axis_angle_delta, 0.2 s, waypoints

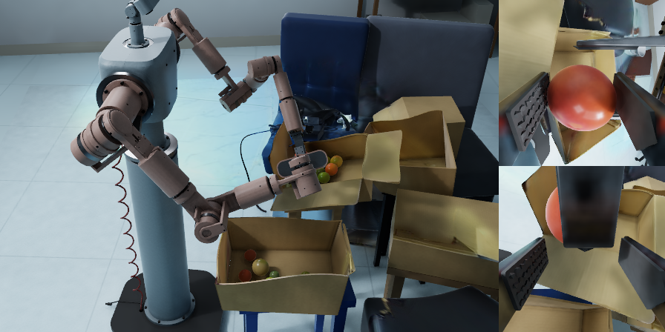R 519 -45 367, 6 80 -59, 94 15 30, 65. L 513 -19 386, 32 -58 -75, -7 -80 59, 53. Camera 488 -1562 1400, -8 82 -56, 100 10 0

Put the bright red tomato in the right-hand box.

right position: -0.3 0.7 0.3; rotation: -0.47 0.81 0.34 0.5
left position: 0.0 0.0 0.0; rotation: 0.73 -0.30 -0.62 0.1; gripper: 5.0
